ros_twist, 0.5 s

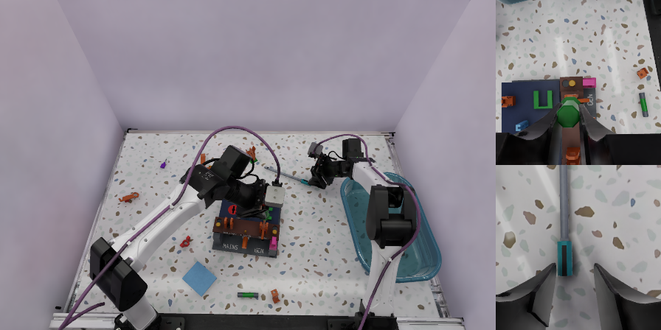R 509 -210 37, 35 70 -62, 90 -43 2, 41. L 265 -22 242, -7 -76 -64, -99 15 -7, 18. Camera -94 14 996, 56 1 -83, 1 -100 -1

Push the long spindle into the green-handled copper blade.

right_twist: {linear: {x: 0.008, y: 0.017, z: -0.017}, angular: {x: 0.00, y: 0.00, z: 0.00}}
right_gripper: {position: 0.042}
left_twist: {linear: {x: 0.000, y: 0.000, z: 0.000}, angular: {x: 0.00, y: 0.00, z: 0.00}}
left_gripper: {position: 0.000}
